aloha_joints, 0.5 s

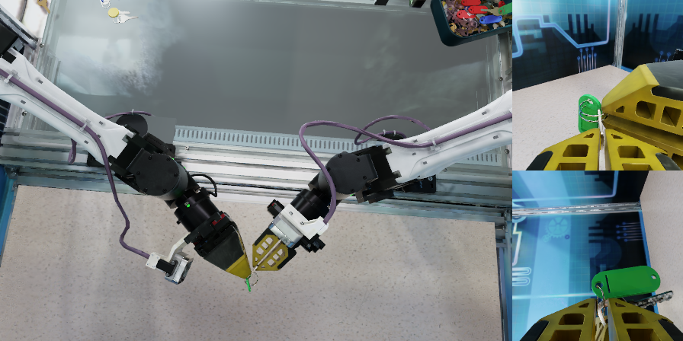R joints 61 62 23 39 16 91, 214 -10 237, 71 71 -1, -3 2 -100, 5. L joints -69 65 22 42 -30 -1, 205 12 225, 78 -63 -2, -63 -78 1, 2. Camera 168 4 752, -20 -2 -98, -8 100 0
[-1.197, 1.127, 0.377, 0.736, -0.517, -0.022, 0.02, 1.067, 1.086, 0.399, 0.687, 0.288, 1.595, 0.06]

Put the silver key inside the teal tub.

[-0.990, 1.128, 0.373, 0.748, -0.149, -0.011, 0.00, 0.854, 1.084, 0.399, 0.684, -0.079, 1.594, 0.00]
